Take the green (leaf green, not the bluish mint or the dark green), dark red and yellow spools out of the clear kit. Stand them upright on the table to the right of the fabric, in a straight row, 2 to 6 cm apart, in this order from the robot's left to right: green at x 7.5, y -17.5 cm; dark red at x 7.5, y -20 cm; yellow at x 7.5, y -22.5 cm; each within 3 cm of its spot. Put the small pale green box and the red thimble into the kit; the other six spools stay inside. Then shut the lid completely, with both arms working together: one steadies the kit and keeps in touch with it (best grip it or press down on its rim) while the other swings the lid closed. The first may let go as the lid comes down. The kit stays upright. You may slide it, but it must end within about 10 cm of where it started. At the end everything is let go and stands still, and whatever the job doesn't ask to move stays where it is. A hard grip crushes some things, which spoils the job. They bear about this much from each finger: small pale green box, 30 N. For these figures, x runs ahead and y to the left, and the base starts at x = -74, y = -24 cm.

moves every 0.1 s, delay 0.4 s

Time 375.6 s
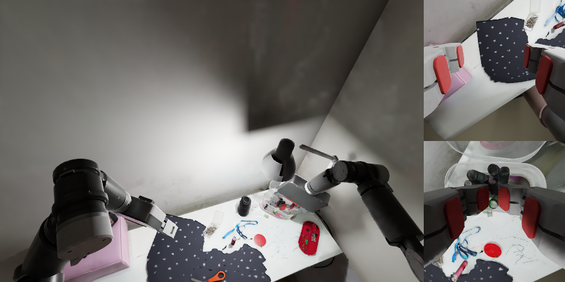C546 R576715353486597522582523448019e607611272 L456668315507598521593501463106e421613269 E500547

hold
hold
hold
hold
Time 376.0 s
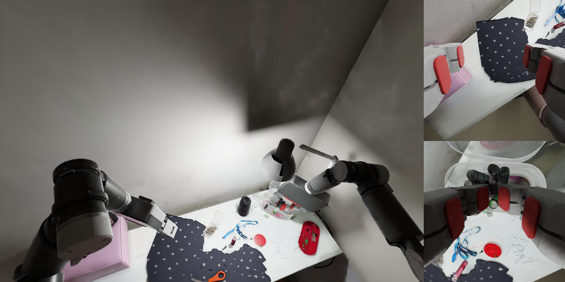C546 R576715353486597522582523448019e607611272 L456668315507598521593501463105e421613269 E500547

hold
hold
hold
hold
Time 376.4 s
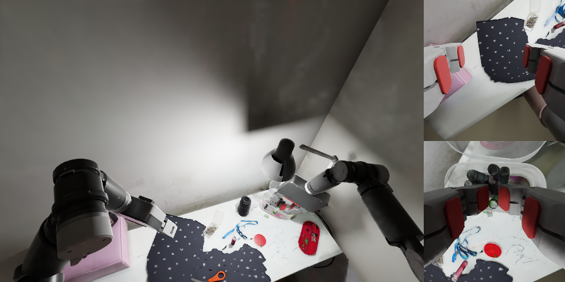C546 R576715353486597522582523448019e607611272 L456668315507598521593501463105e421613269 E500547

hold
hold
hold
hold
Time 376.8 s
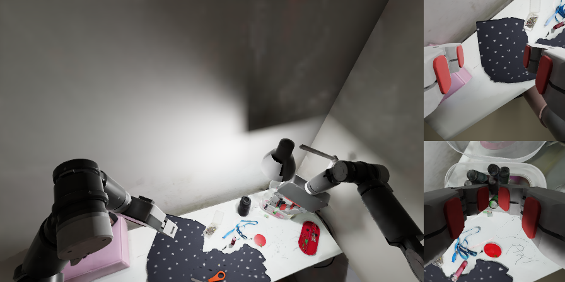C546 R576715353486597522582523448019e607611272 L456668315507598521593501463106e421613269 E500547

hold
hold
hold
hold
